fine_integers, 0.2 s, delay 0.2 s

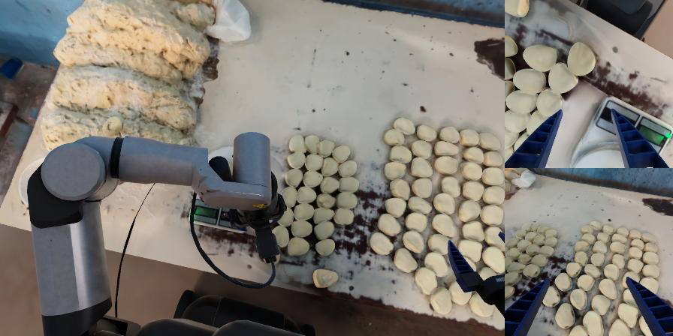R 341 -408 212, 76 32 -57, 39 -92 0, 102. L 296 28 83, -16 -10 -98, -51 86 0, 65. Camera 191 19 892, 28 7 -96, 24 -97 0
34121,-40831,21221,-25821,-5208,-13537,10220,29607,2845,8323,7873,-28472,780,6497

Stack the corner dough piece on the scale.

34121,-40831,21221,-25821,-5208,-13537,10220,24876,-1658,7800,3239,-29340,339,6488
